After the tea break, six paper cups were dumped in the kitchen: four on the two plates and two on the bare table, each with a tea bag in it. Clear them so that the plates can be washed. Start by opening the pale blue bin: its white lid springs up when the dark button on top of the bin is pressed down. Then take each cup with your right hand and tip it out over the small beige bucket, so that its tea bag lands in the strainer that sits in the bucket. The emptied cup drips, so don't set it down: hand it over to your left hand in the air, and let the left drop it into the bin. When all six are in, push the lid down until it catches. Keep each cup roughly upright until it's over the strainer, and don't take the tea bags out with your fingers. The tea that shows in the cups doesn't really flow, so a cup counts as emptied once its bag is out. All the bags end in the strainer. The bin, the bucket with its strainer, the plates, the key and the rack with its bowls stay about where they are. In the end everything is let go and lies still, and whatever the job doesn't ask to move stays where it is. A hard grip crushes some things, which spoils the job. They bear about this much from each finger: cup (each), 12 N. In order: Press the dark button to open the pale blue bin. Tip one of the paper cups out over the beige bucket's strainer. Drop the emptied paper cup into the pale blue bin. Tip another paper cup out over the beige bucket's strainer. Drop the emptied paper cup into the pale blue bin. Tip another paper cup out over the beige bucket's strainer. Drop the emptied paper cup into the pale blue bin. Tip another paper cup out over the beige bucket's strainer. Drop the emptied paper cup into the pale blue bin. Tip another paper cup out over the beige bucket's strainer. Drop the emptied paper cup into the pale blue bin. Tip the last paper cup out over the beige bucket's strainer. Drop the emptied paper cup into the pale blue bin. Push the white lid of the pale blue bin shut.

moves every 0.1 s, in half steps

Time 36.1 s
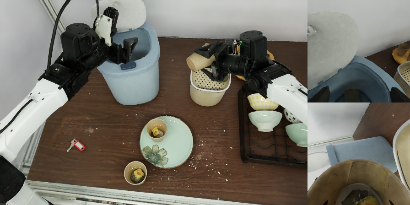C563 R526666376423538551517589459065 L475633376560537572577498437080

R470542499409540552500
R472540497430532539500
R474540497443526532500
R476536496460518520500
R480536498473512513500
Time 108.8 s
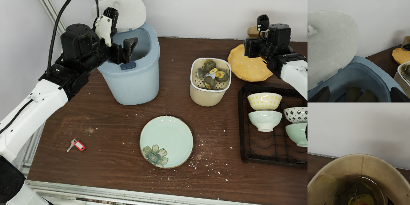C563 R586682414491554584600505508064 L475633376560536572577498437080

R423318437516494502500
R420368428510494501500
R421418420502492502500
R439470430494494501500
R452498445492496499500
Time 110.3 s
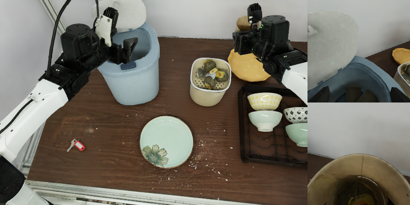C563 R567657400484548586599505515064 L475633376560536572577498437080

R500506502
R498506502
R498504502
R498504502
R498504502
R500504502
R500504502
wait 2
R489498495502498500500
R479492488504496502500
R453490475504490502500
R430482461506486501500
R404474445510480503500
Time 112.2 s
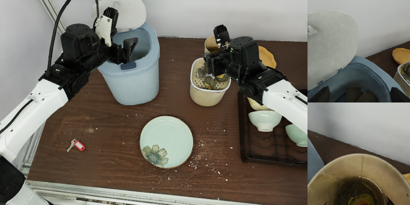C563 R537662382466549580593507535064 L475633376560536572577498437080

R410470465503504564500
R424460480497514591500
R443454496486524620500
R456450504480526641500
R464452504472524656500
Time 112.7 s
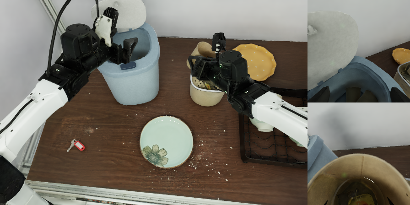C563 R527662379454534582580556521064 L475633376560536572577498437080

R466460501466518662500
R469468495462510661500
R473476493462504657500
R477490490462500641500
R479500490463496628500
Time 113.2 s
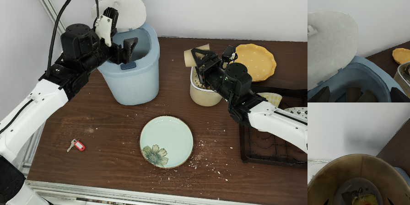C563 R525662378446508584508600496064 L475633376560536572577498437080

R477504490469494606500
R473506491475494589500
R473508491481494566500
R477514492485494550500
R485516495491496531500
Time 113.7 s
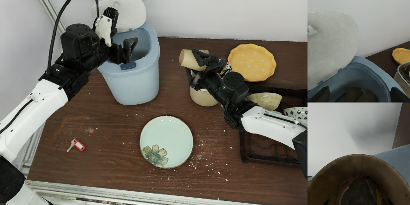C563 R521663376445495583464591481064 L475633376560536572577498437080

R494518499496498519500
R496520500497500508500
R496522500
R496524500
R494524501
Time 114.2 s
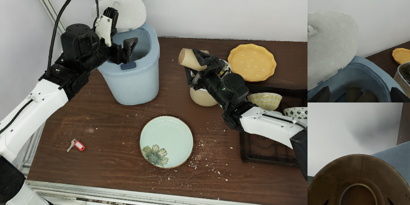C563 R520663376445492583458589480064 L475633376560536572577498437080

R494524501
R496518498
R498508498
hold
R500494500
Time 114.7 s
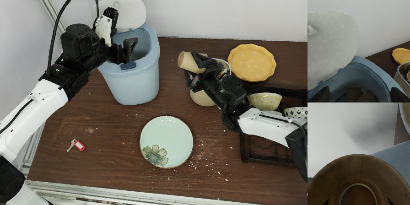C563 R520666376445494583458589479064 L475633376560536572577498437080

R500496500
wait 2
R490494501501490486500 L502494498
R482490502499480472500 L502488496502500500500
R474460501505460453500 L512480479506500497500
R466422499512444440500 L522470464510500495500
R468380477529426433500 L539466434513502493500
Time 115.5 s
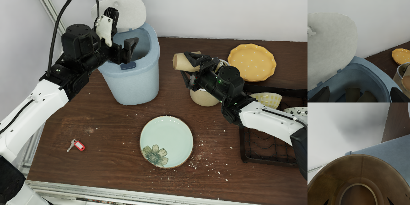C563 R515665377432505573479594474064 L476633375560535572577499436080

R468360447541410429500 L555462404515506490500
R458368406552400436500 L564462381515508488500
R449390379555394444500 L564458377517508486500
R454426380548408457500 L565474385515506488500
R465446395539422470500 L565490391511506489500
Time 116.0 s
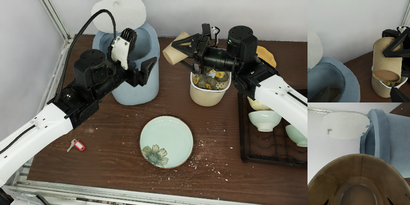C563 R504642368407515535517599503064 L491630353568528567570500429080

R480464426526446483500 L564498415509504491500
R491478451517464490500 L558500436507504491500
R497492470507478493500 L550496477505500493500
R500494482504486496500 L547500507503498494500
R501490488502490498500 L546514534
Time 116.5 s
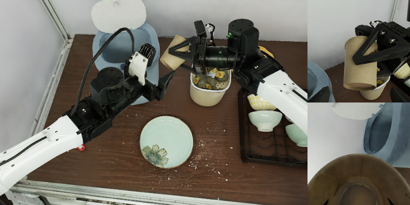C563 R502639361404517521520597514064 L502631344572524565567501425080

R501490492502492500500 L549514545
R501490492502492500500 L540502536
R501490494502494500500 L529490529504496496500
R501494494 L516482516504496496500
L507482509504496496500
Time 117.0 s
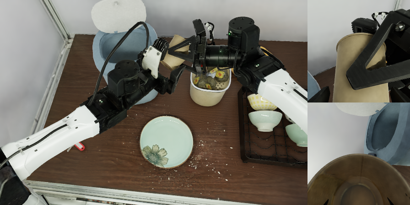C563 R501637360403517518520597516064 L509634350572525565567501426080

L502486504
L500490502
L502492502
L502492502
L502492502
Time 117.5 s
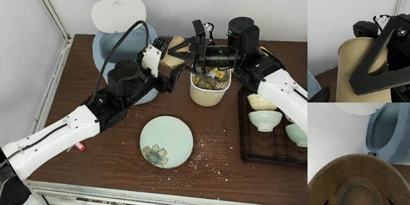C563 R501637359403517517520597516064 L509633351571524566568501426080

L502492500
L504496500
L504500498
L504502498
L504502498
